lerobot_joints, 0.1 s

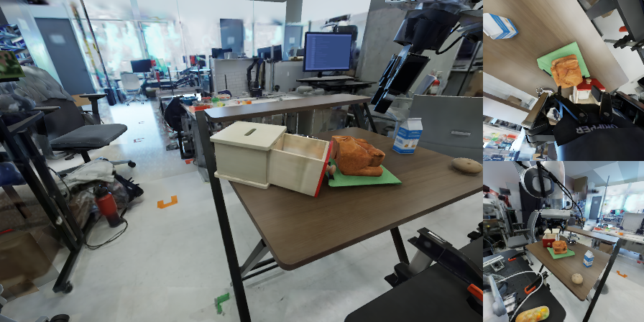R joints -19 12 20 -136 18 159 -60, 554 29 172, 19 18 -96, -70 71 0, 75. Camera 244 441 268, 85 -27 -45, -32 -95 -4
{"j1.pos": -19.4, "j2.pos": 12.0, "j3.pos": 20.4, "j4.pos": -136.3, "j5.pos": 17.5, "j6.pos": 158.7, "j7.pos": -60.4, "grip.pos": 84}

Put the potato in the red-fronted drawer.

{"j1.pos": -20.9, "j2.pos": 10.8, "j3.pos": 17.9, "j4.pos": -137.4, "j5.pos": 15.0, "j6.pos": 156.4, "j7.pos": -62.1, "grip.pos": 83}
